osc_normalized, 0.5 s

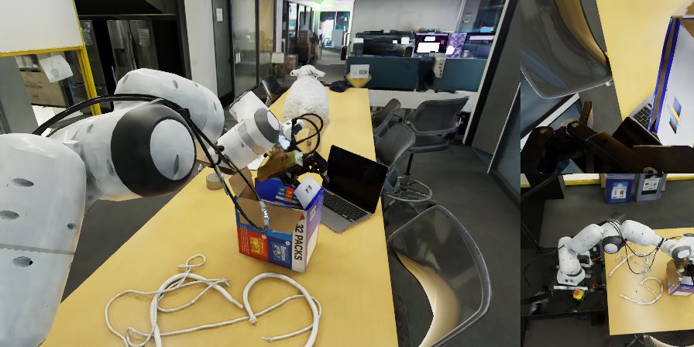R 808 -184 267, 24 -59 -77, 18 81 -56, 88. Camera -7 -272 706, 85 27 -44, 30 -95 -1

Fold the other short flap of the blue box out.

[-0.016, -0.190, 0.001, 0.459, -0.182, 0.022, -1.00]
